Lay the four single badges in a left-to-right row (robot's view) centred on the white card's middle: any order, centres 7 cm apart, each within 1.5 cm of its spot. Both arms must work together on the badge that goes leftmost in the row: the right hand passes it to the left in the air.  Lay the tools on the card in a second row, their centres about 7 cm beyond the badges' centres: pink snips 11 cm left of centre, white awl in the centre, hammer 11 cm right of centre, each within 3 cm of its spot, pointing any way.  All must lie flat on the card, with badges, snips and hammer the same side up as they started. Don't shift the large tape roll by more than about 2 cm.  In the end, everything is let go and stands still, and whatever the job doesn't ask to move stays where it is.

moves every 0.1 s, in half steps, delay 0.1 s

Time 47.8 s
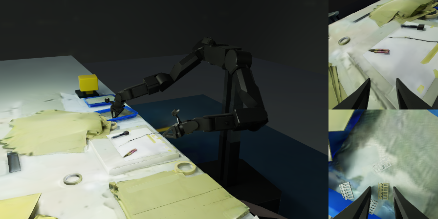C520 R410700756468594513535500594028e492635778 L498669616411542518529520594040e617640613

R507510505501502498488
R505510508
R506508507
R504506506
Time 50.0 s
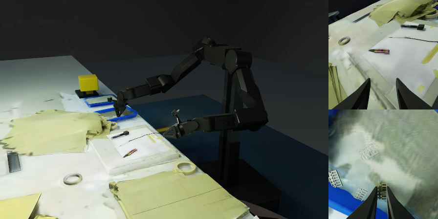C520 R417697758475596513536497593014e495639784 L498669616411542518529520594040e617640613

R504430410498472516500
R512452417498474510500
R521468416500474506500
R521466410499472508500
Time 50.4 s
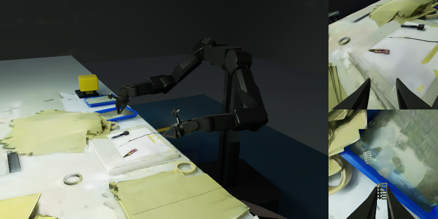C520 R420689747470595508522499597014e496640784 L498669616411542518529520594040e617640613

R524464396497470507500
R514468418497478507500
R514468422499480508500
R519466420500476506500
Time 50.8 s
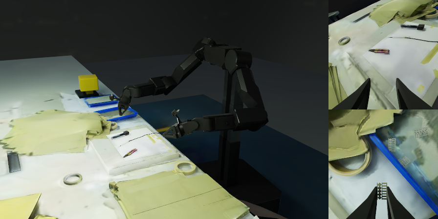C520 R425687736469595503509499600014e497642782 L498669616411542518529520594040e617640613

R527466399498470506500
R518468417497480507500
R517470421497480507500
R520472418499476508500e488484474
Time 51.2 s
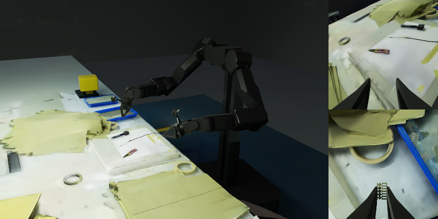C520 R429686725469595499497499600014e497642778 L498669616411542518529520594040e617640613

R530472402498472506500e487482465
R517466421499478508500
R511460419495478509500
R516464412495474507500
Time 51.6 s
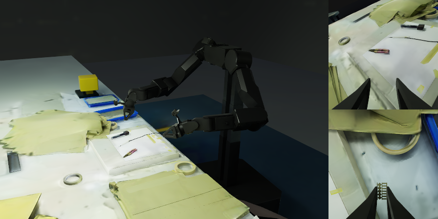C520 R435688715470595497484498599014e497642775 L498669616411542518529520594040e617640613

R525470398495470507500
R515468418495478507500
R515468425497482507500
R517472419497476507500
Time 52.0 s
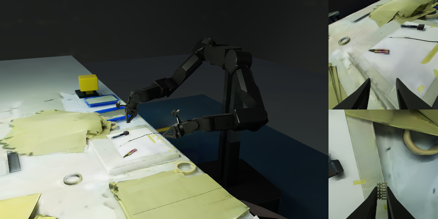C520 R440688704471595491470500596014e498642770 L498669616411542518529520594040e617640613

R526474401498472506500e486472450
R518472423498482506500e485472460
R508470433499480508500
R513474424497476507500
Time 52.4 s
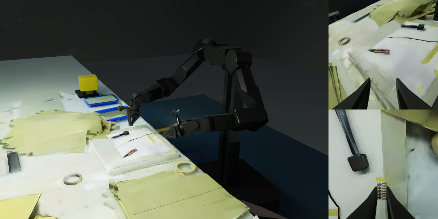C520 R445688692472595486458501591014e497640764 L498669616411542518529520594040e617640613

R526478412498474506500
R527474410498476506500
R517472425498480506500
R501490451498488506500
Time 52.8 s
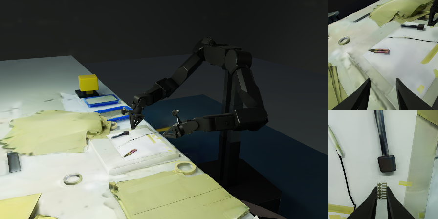C520 R451689681474595482445501584014e498639758 L498669616411542518529520594040e617640613

R490504469500494506500
R492508480
R496502477
R500496472498496506500
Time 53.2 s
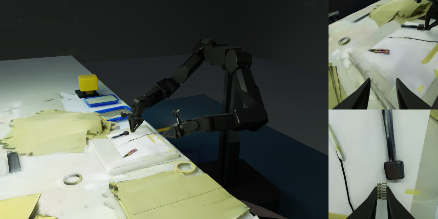C520 R449693679474595482444500583014e498638755 L498669616411542518529520594040e617640613

R500494472498496506500
R502488473499496504500e491480484
R503492475e493482485
R492490480501494509500
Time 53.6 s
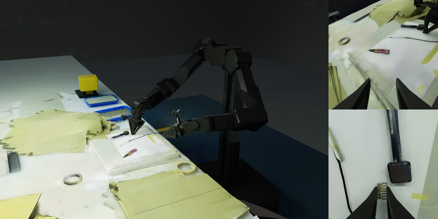C520 R451697678475595481444502583014e499638754 L498669616411542518529520594040e617640613

R492488482500496506500
R494488483500496504500
R494490483500496506500
R494490483
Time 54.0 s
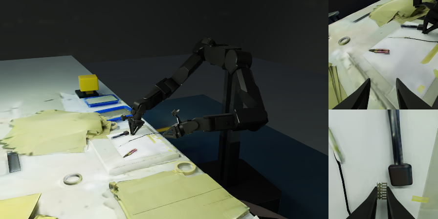C520 R450697677474595481443501582014e498637754 L498669616411542518529520594040e617640613

R497490484
R499490487
R499490487
R499490485
R499490487
R499490485
R499490487
R499490487
R499490487
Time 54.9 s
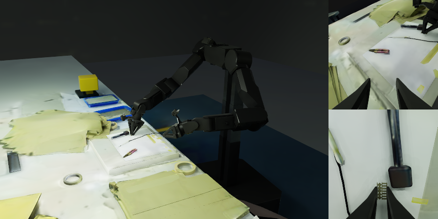C520 R449697677473594480443501582014e498637753 L498669616411542518529520594040e617640613

R500490487
R499490487
R499490487
R500490487
R502490490
R500490489
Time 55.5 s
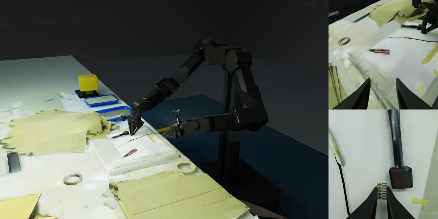C520 R449697677472594481442500582014e498637753 L498669616411542518529520594040e617640613

R499492491
R500494494
R499496497
R498496499
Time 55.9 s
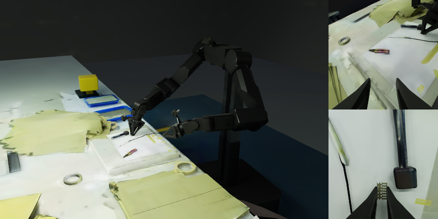C520 R450697676472594480442500581014e498637752 L498669616411542518529520594040e617640613

R498496499
R498496499
R498496499
R498496499
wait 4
R497498501500502500522
R497498501500502500522
R498498499500500500513
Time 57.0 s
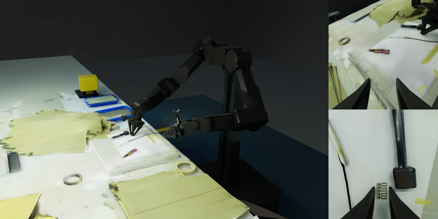C520 R450697676472594481442500581028e498637752 L498669616411542518529520594040e617640613

hold
hold
hold
R507478505
R512454507
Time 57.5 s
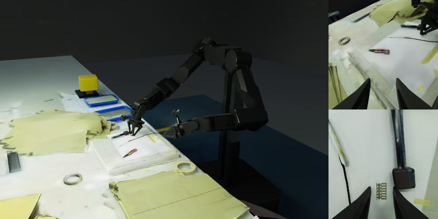C520 R450696676473594481442499582034e498637753 L498669616411542518529520594040e617640613

R506436517
R499438536496498505500
R482456560495498507500
R477478568495496507500
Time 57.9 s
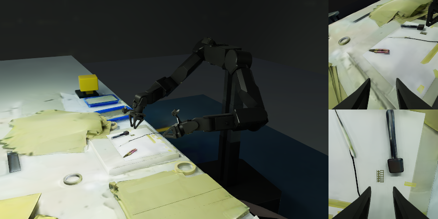C520 R451684680472594480442500581034e496637759 L498669616411542518529520594040e617640613

R478492566
R481504570497500501500
R481508570496498500500
R477508579495500502500
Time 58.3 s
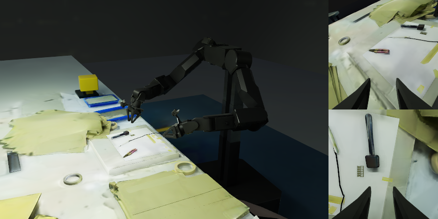C520 R446681691468592477440499580034e494637772 L498669616411542518529520594040e617640613

R483508558
R486506555497500501491
R485504556495496502491
R475506580495500502495
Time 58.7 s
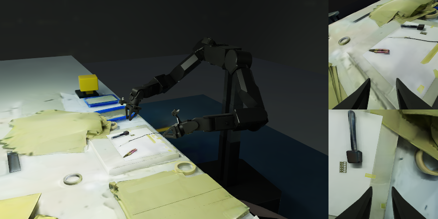C520 R442681701466590474438499579028e494637782 L498669616411542518529520594040e617640613

R479510569
R483508558498502499492
R484504554495496502492
R475506580497500503500
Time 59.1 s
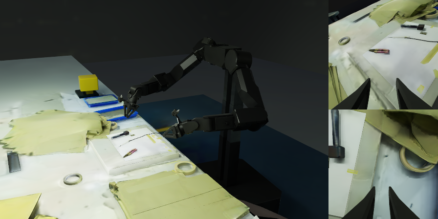C520 R437681711464589472437499578019e494637792 L498669616411542518529520594040e617640613

R480510571
R483508562498504499493
R485506556493498502493
R476508583497500503500
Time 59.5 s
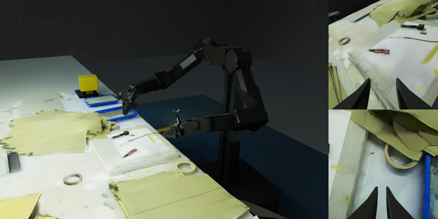C520 R433681722462587469436500577011e496635801 L498669616411542518529520594040e617640613

R479510573
R479508563498504499500
R480508561496500500500
R470512591499504502500
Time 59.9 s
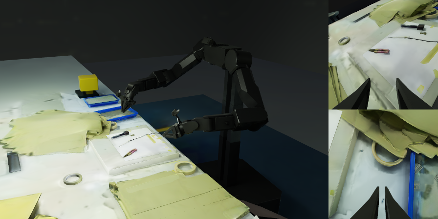C520 R429680731460585465434500575009e497633809 L498669616411542518529520594040e617640613

R476516581501508498500
R480518571501506498500
R480516565497500501500
R473516584
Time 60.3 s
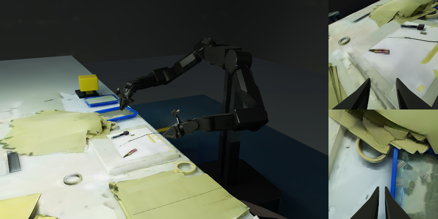C520 R424680742458583463433499574009e498631815 L498669616411542518529520594040e617640613

R468528586501508498500
R471534560
R484530537
R491530518
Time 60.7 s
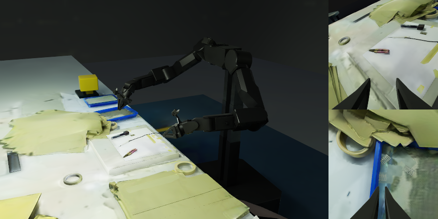C520 R419685753457583464434499575009e499629818 L498669616411542518529520594040e617640613

R494526500
R496526492
R498522489
R498522493
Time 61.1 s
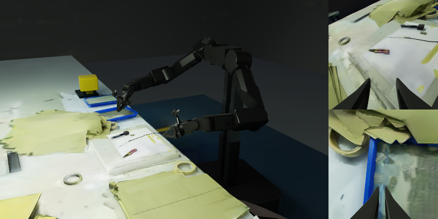C520 R417688754457583464435500576009e499630817 L498669616411542518529520594040e617640613

R499518497e502512490
R500518496e502512488
R499516491
R499520497
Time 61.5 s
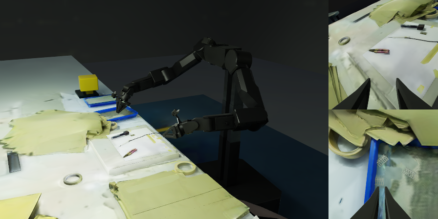C520 R417690752457583464435499576009e498631814 L498669616411542518529520594040e617640613

R500516500
R504512501
R504510501
R504508501
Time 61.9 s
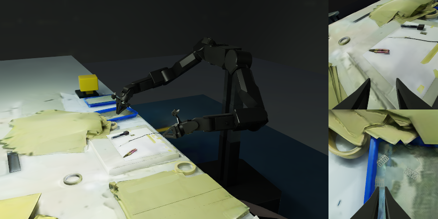C520 R416692752458583464435499576009e498631813 L498669616411542518529520594040e617640613

R504508501
R504508501
R502506501
R500504500
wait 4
R496514494
R489526490
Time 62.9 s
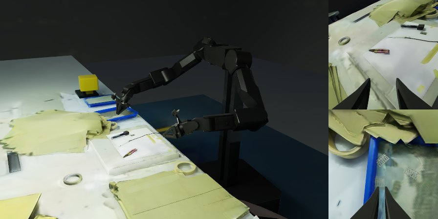C520 R416693752458583464435500576009e498632812 L498669616411542518529520594040e617640613

R493532491
R493524497
R495518502
R497518501
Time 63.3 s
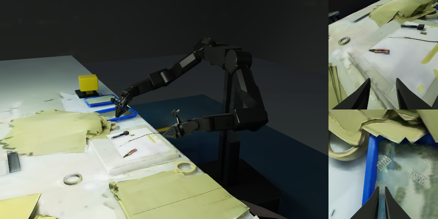C520 R415698750458583464436501577009e497633809 L498669616411542518529520594040e617640613

R501512498
R499508497
R501510498
R503510499
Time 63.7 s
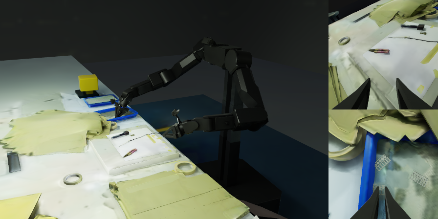C520 R414699750457583464436501577009e496633808 L498669616411542518529520594040e617640613

R505512504
R504510506
R501510513
R499510519
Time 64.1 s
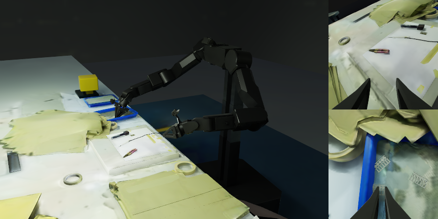C520 R414699750457582463435501576009e496633807 L498669616411542518529520594040e617640613

R497510526
R494510534
R494510538
R493510542
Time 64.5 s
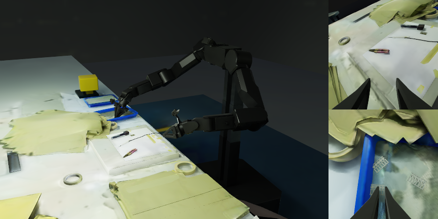C520 R413699751457582462434501575009e496632807 L498669616411542518529520594040e617640613

R491508546
R491510552504502500500
R495510547504504500500
R494508545507504498500
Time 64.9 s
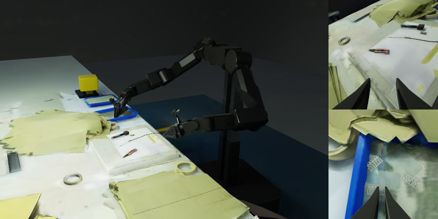C520 R412699754457581461434502575009e495631807 L498669616411542518529520594040e617640613

R495506537505502498500
R494508538505502498500
R495510541505502498500
R495508543507504498500
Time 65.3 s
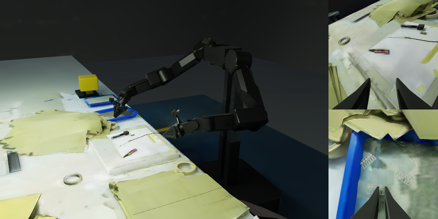C520 R411699756458582461434502575009e495630808 L498669616411542518529520594040e617640613

R496508539507504498500
R499506532504502500500
R500508530
R500506528506502500500
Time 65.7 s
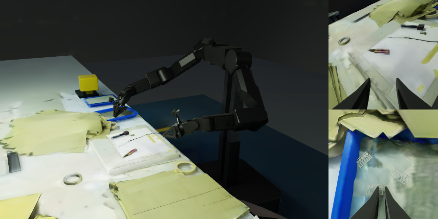C520 R410699758457582461434502575009e494629808 L498669616411542518529520594040e617640613

R500506528507502498500
R501506526
R501506520
R501506513
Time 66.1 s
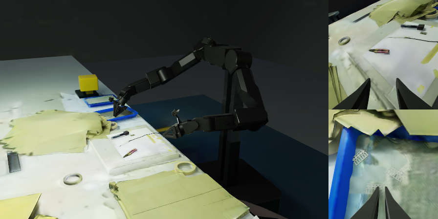C520 R410699760457582462434500575009e494629809 L498669616411542518529520594040e617640613

R501504509
R502504507
R502504505
R502504505
R502504505
R501504503
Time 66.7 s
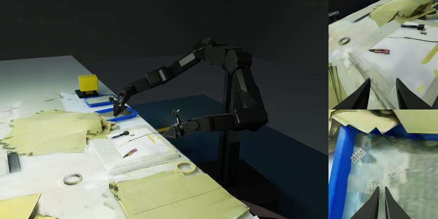C520 R410699761457582463434500576009e494629809 L498669616411542518529520594040e617640613

R502504501
R502504501
R502504501
R502504501
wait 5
R502486501
R501470503
R504452500493500508505
R504434489486502516505
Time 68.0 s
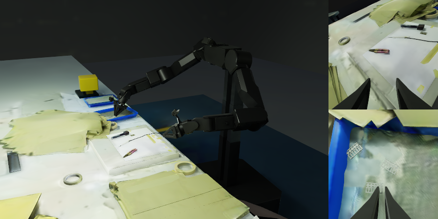C520 R411699764458585467436498577009e495629812 L498669616411542518529520594040e617640613

R510422474477500521532
R507412464473498526530
R505424470478498524523
R503438474482498519509
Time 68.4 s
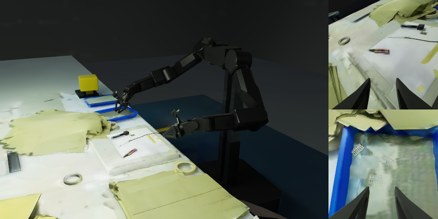C520 R414693766449578463439498580042e502631821 L498669616411542518529520594040e617640613

R495458466487496512505
R491474462488496508500
R487480461491498507500
R491482462492498505500
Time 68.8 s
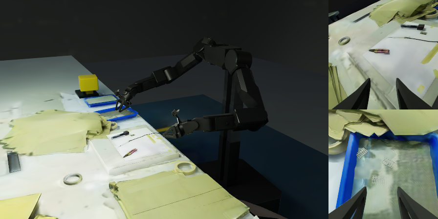C520 R415692766445574460440498580048e504632823 L498669616411542518529520594040e617640613

R490478458492496505500
R489482462492496505500
R489484462492496505500
R491488460494496504500
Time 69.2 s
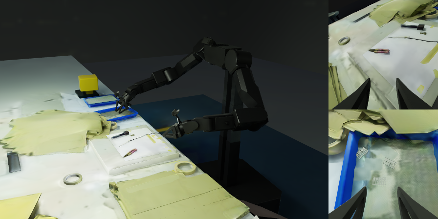C520 R415694764445573460440499580048e504633822 L498669616411542518529520594040e617640613

R492486459494496504500
R489478460492496505500
R488470464491496507500
R487468467493498506500
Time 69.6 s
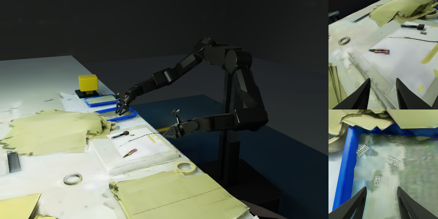C520 R415697763446574460440499580048e503634820 L498669616411542518529520594040e617640613

R489468466493496506500
R488466464491496507500
R488466464492496505500
R490470471494496504500
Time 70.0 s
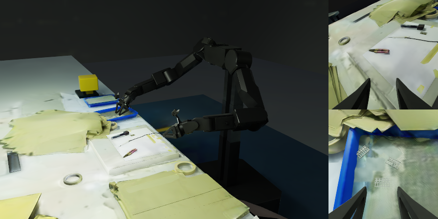C520 R414696762445573459440499580048e503634820 L498669616411542518529520594040e617640613

R494478483496498505500
R499488491
R500496496
hold
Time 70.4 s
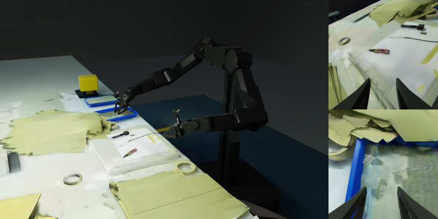C520 R414693759445571457438500579048e502634819 L498669616411542518529520594040e617640613

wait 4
R498512506500502500500
R494524511500504500500
R495526513
R497526514
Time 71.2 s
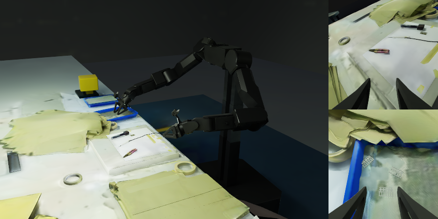C520 R413694759443570457439500579048e502634818 L498669616411542518529520594040e617640613

R498524510501504498500
R501524509
R502522505
R502522507
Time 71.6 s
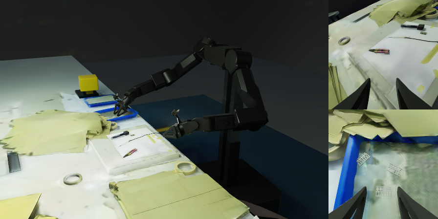C520 R412697760443570457441500580048e502635817 L498669616411542518529520594040e617640613

R502522507
R502518505
R503516503
R503514503
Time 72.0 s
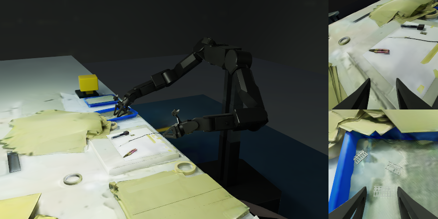C520 R412699761442570458441500581048e502635816 L498669616411542518529520594040e617640613

R503512503503500499472
R504510501503500499472
R504512501503500497485
R504510501503498497495
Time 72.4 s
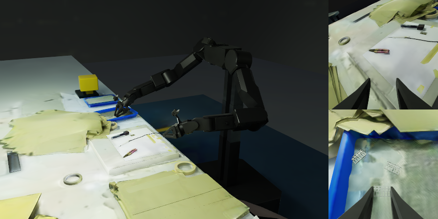C520 R412700761442570458442500581026e502635816 L498669616411542518529520594040e617640613

R504510501503498499495
R506510502503500499495
R505508504501500496505
R503504499
